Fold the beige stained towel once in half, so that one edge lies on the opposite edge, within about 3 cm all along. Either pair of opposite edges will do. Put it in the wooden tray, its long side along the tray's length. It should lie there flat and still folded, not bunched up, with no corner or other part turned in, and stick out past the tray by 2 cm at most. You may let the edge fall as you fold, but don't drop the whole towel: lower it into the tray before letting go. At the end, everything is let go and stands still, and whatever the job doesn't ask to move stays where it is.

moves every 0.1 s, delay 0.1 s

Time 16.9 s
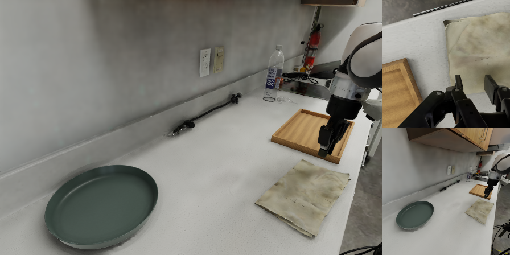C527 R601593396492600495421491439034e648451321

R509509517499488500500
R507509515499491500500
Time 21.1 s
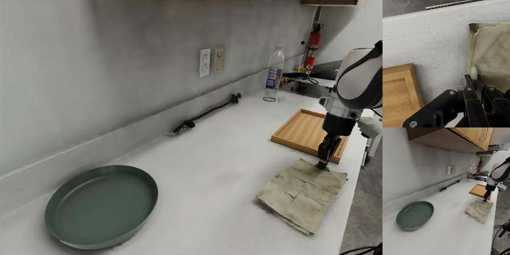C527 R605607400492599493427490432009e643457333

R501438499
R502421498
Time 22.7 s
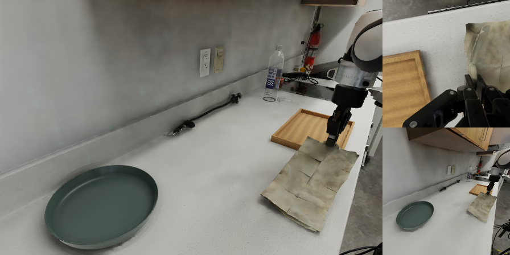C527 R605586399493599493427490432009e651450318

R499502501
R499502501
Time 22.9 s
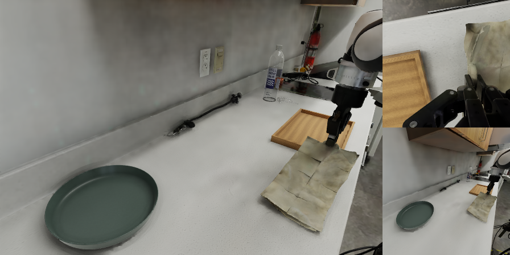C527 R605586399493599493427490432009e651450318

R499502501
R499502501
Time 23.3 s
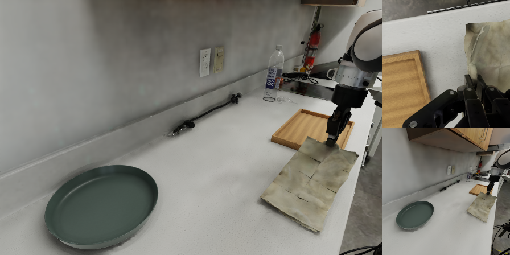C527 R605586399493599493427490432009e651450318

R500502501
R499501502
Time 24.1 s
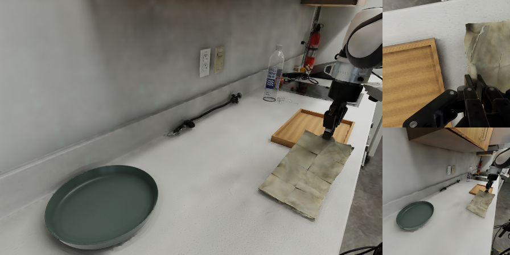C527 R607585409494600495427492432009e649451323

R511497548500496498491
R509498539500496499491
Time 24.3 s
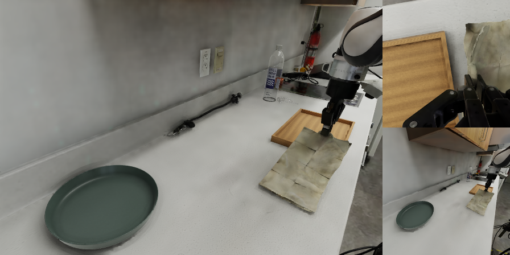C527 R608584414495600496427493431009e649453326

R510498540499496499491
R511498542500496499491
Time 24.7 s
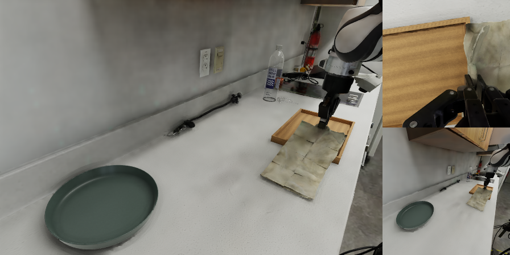C527 R611584426496600497429495430009e647455332

R512500540500497499491
R513501541500496499491
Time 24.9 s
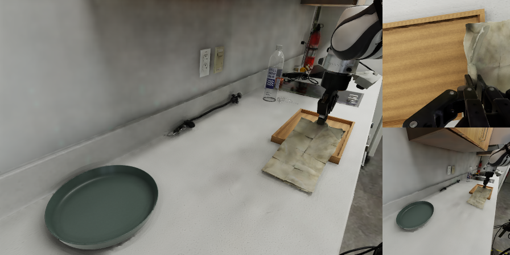C527 R613583432497600498429496430009e647457335

R516500546500496499491
R513500538499496499491
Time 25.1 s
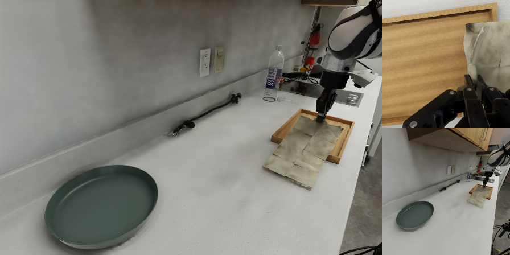C527 R615584437498600499429497429009e647459338

R515502539499496499491
R517503540500496499491
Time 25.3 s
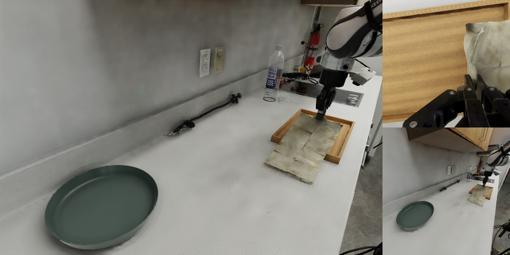C527 R617584441498600499430498429009e646461341

R520504545500496499491
R516503536500496499491
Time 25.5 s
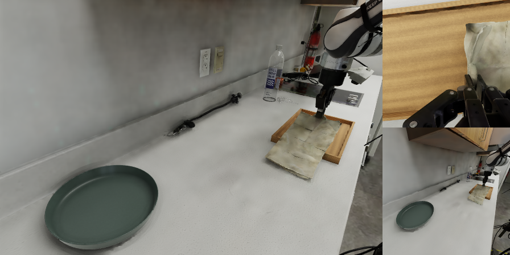C527 R620584447499600500431499428009e646463345

R519505537500496499491
R521507537500496500491
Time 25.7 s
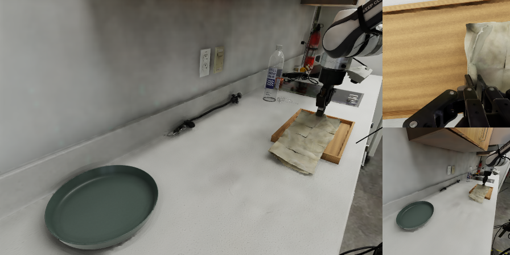C527 R623585453500600500431500427009e646466348

R525508540500496500491
R521507533500497500491
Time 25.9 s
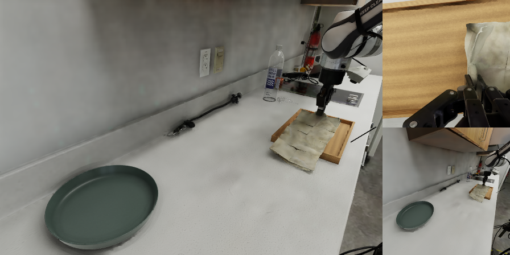C527 R626586457501600501432501427009e647468351

R522509534500497500491
R522511536500496499491
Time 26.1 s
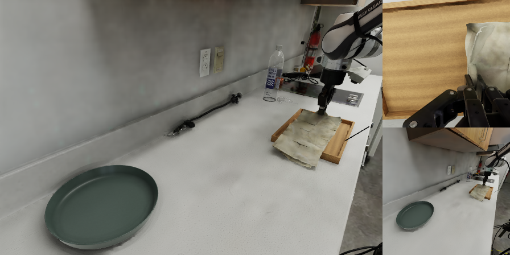C527 R630587462501600501432502426009e647471354

R524512539501496499491
R520510533501496500491
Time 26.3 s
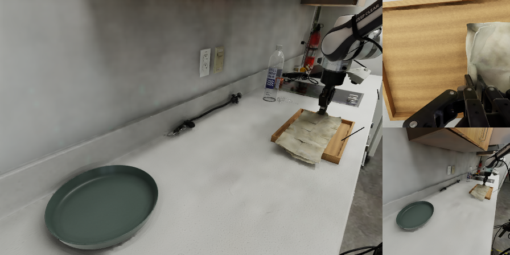C527 R634589466502600502433503426009e648474357

R521513534501497500491
R523515535501496500491
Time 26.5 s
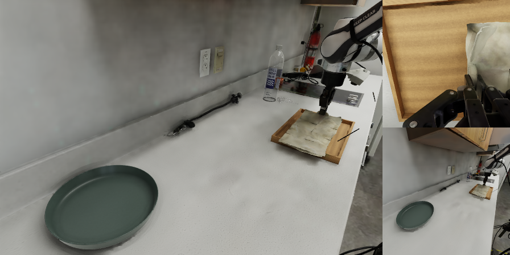C527 R637591471503600503434504425009e648477360

R524516537501496500491
R520514532500497500491
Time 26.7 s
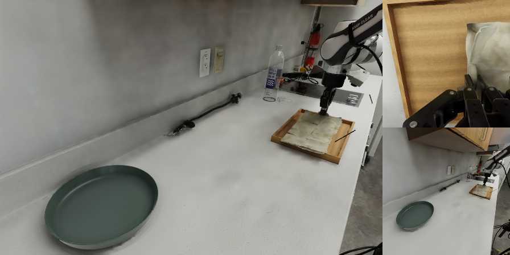C527 R640593475503600504434505425009e649481363

R518514529500497500491
R514512526500497500491
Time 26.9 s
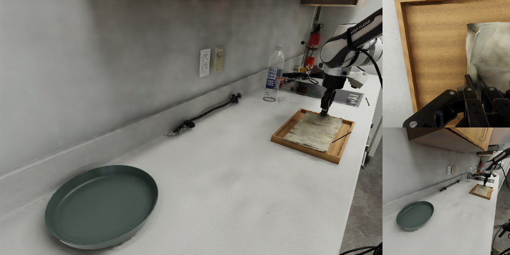C527 R644596479504600504435506424009e650485365

R512511524500497500491
R511509521
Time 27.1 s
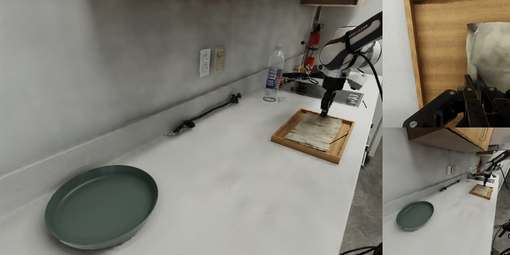C527 R645598481504600505435506424009e651487367

R510507519
R509506516
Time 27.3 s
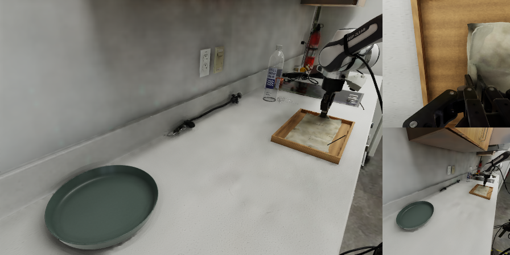C527 R647600484505600505436507424009e651491369

R509504514500497501491
R508504513
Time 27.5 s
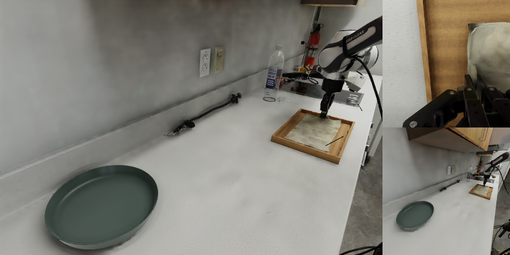C527 R648601485505600505436507424009e651493370

R508503512
R507503512
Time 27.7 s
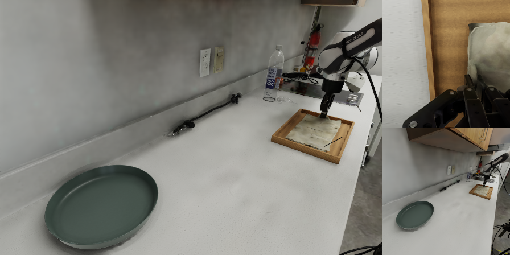C527 R649602487506600505436507423009e652495371

R506502510
R505500508
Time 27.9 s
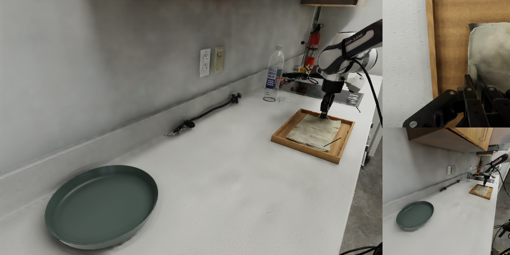C527 R650602487506600505437508423009e652496372

R503499506
R503498505
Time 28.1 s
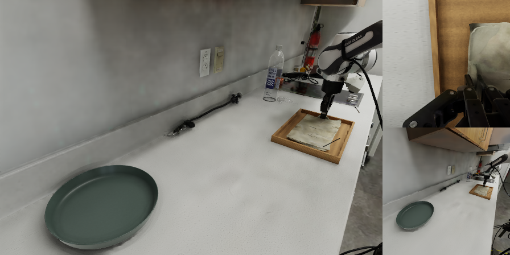C527 R650603488506600505437508423009e652497372

R502498504
R502498503
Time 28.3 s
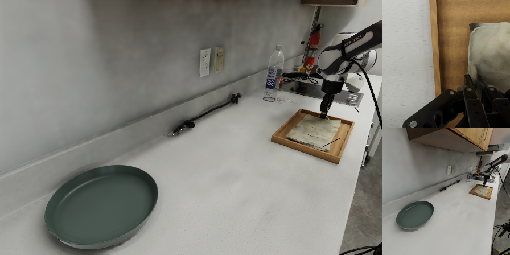C527 R650603489506600505437508423009e652497372

R502498503
R500499502
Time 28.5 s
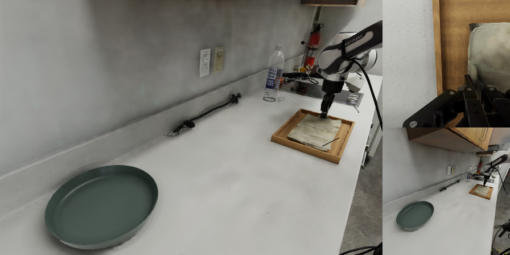C527 R651603489506600505437508422009e653498373

R498500501
R497501500
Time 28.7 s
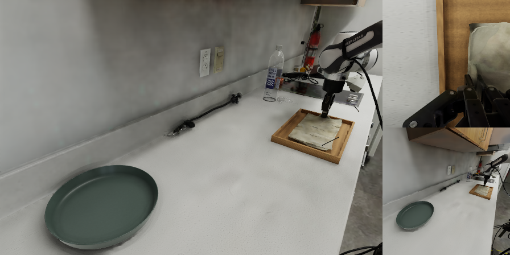C527 R652602489505600505438507422009e653498373

R497501500
R497500499
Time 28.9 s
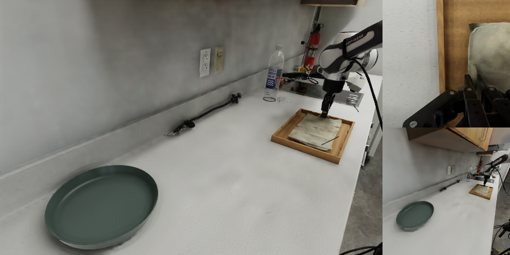C527 R651603489505600505438507422009e653498373

hold
hold
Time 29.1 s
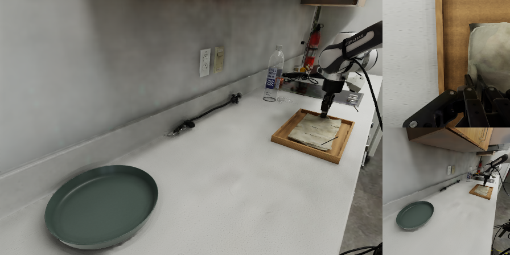C527 R651603489504600505438507422009e653498373

hold
hold
R500499500501500500519
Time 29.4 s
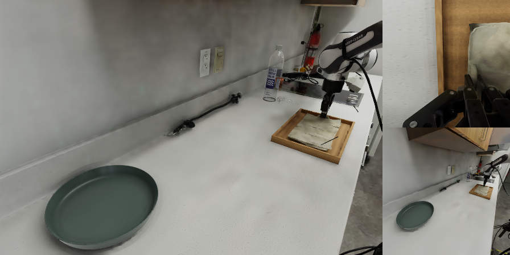C527 R651603489504600505438506422009e653498373

R500499500501500500519
R500499500501500500518
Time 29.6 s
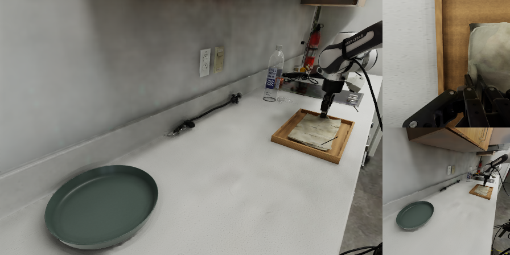C527 R651603489504600505438506422013e653498373

R500499500501500500510
hold
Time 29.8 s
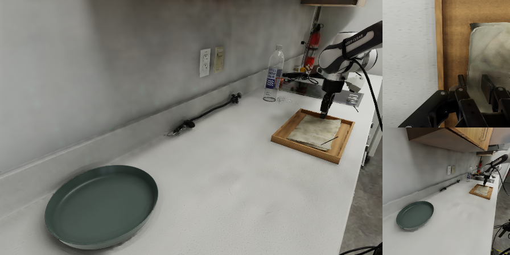C527 R651603489504600505438506422026e653498373

hold
hold
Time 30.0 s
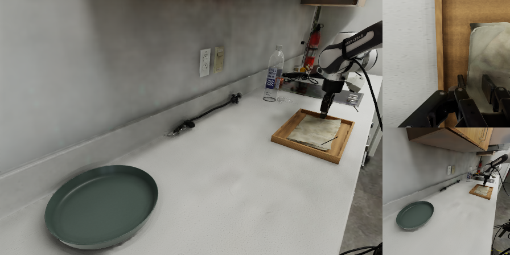C527 R651603490504600505438507422028e653498373

hold
R500500498
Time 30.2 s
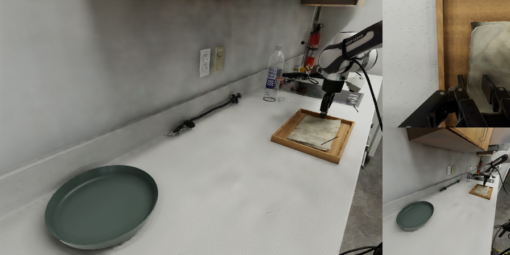C527 R651603490504600505438507422028e653498373

R500500497
R500499497
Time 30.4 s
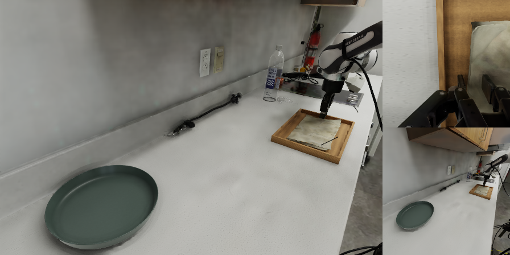C527 R651603490504600506438507422028e653498373

R500499498
R498476496
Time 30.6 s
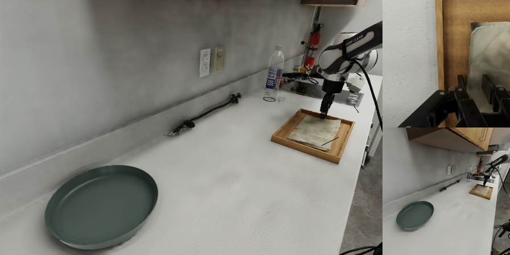C527 R651603490504600506438507422028e653498373

R495454494
R489437484
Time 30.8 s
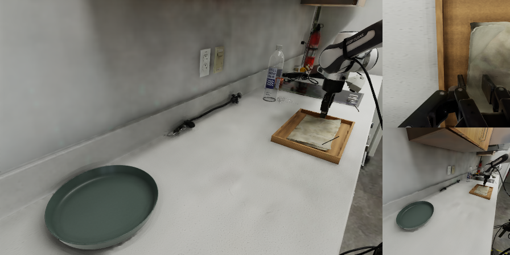C527 R650601490504600507438508422028e653496372

R483429473
R487449473497501499500
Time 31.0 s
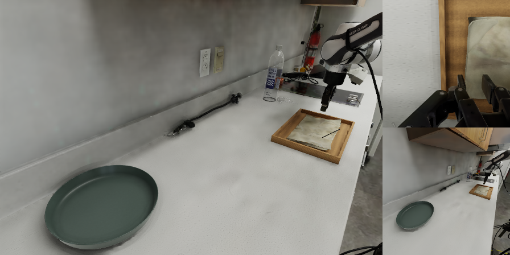C527 R649591490503600508438509422028e653491370

R493472477497502499500
R500492484497502498500
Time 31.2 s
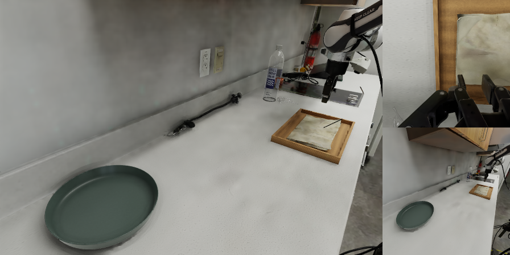C527 R646582487503600508439508421028e652485366

R504504490497502498500
R505507495497502498500
